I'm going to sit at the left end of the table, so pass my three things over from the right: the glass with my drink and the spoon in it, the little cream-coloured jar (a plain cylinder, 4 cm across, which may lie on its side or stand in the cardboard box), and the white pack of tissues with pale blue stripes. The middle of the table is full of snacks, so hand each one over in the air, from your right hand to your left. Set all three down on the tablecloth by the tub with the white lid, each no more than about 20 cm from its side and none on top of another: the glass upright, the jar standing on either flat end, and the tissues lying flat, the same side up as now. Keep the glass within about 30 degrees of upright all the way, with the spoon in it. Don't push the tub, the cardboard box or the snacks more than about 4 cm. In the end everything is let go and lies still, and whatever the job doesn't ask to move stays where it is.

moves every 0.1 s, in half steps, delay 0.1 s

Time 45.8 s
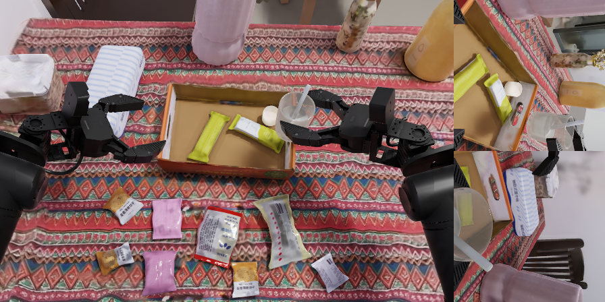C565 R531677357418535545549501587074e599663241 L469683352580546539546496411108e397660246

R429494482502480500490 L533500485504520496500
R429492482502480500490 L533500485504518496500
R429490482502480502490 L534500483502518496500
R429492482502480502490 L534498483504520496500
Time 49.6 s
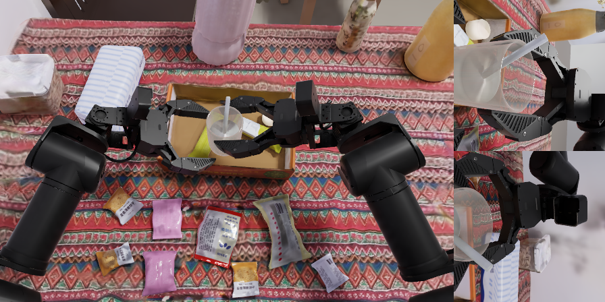C565 R495676345406534511512501599074e587661256 L500687345592538511512500401108e413663258

L514504503
L514506503
L514506505
L514504505
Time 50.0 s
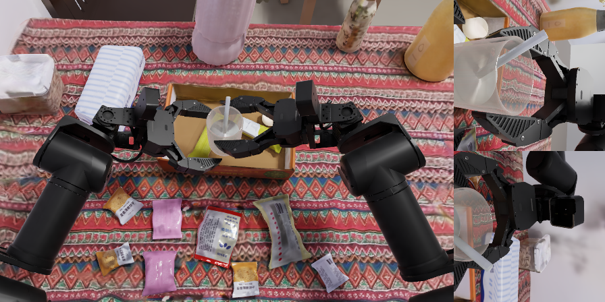C565 R495676346406534511512501599074e587661256 L503688345592538511512500401108e415663259

L510502503
L504502502500498502460
L502502502500498502460
L500500500502500500460
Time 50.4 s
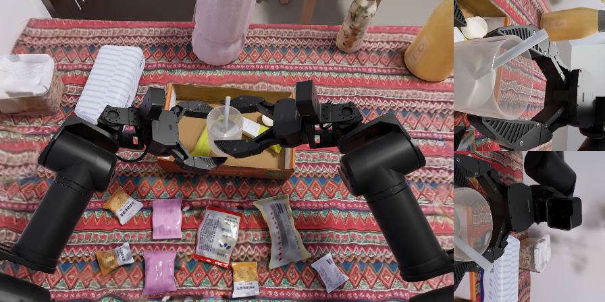C565 R495676346406534511512501599074e587661256 L505688346592538512513500401097e416663259

L498500500502500500460
L498500500500500500460
L498502500500500500460
L498502500500500500460
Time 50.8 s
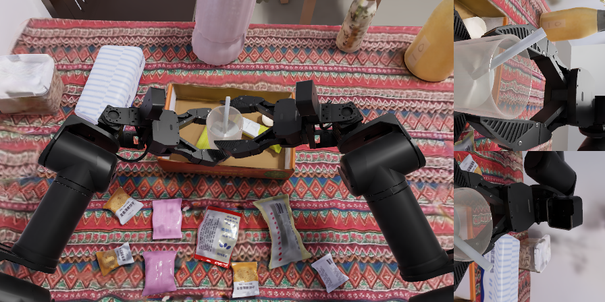C565 R495676345406534511512501599074e587661256 L505688346592538512513501401070e416663259

L500500500500500500460
hold
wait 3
R500500500500500500534
R500500500500500500534
